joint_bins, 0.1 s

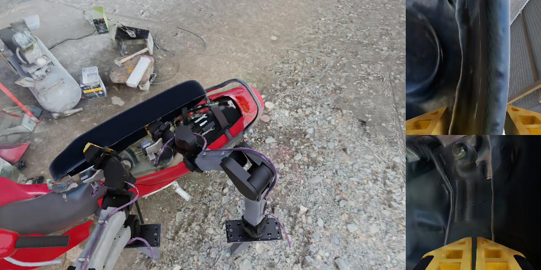R joints 45 103 52 54 -11 -89, 341 160 833, 55 83 6, -4 -5 100, 0. L joints -8 35 13 31 -53 -108, 242 328 852, 70 71 9, -36 24 90, 39. Camera -171 -18 1530, 55 -4 -83, -5 -100 1

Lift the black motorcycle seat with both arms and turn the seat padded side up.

128 128 128 128 128 128 0 128 128 128 128 128 128 0
